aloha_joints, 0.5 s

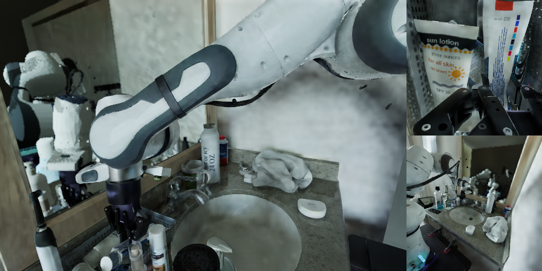R joints 15 37 3 -87 7 121 -80, 654 236 49, -9 12 -99, -100 -5 8, 29. Camera 288 454 414, 54 -80 -26, -84 -55 -4
[0.265, 0.644, 0.048, -1.518, 0.125, 2.109, -1.404, 0.33]

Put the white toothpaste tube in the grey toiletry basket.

[0.269, 0.634, 0.050, -1.547, 0.125, 2.155, -1.412, 0.00]
